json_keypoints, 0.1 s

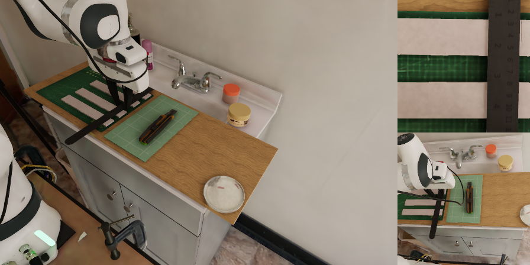R 387 78 39, 0 0 -100, -3 -100 0, 37. Camera -36 -420 533, 63 34 -70, 53 -85 7
{"arm": {"points": [387.6, 77.7, 158.8, 388.1, 106.7, 38.9, 386.5, 49.3, 38.8]}}

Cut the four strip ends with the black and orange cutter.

{"arm": {"points": [387.0, 67.9, 186.6, 389.3, 97.0, 66.8, 388.1, 39.6, 66.5]}}
